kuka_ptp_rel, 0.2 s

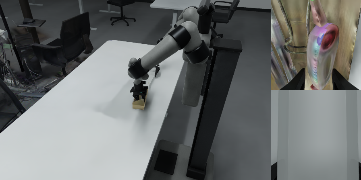R joints -43 73 -77 -90 13 -16 -41, 312 -283 20, 0 50 -87, 100 -1 0, 74. L joints -54 23 -87 -103 25 75 -33, 281 41 19, -20 10 -98, -98 -7 19, 32. Camera -34 1058 870, 27 -77 -58, -95 -33 0

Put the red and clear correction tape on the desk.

R: GRIP(68.0)
L: PTP_REL {A1 0.16, A2 0.04, A3 -0.18, A4 -0.46, A5 -0.03, A6 -0.44, A7 1.73}
L: GRIP(32.2)
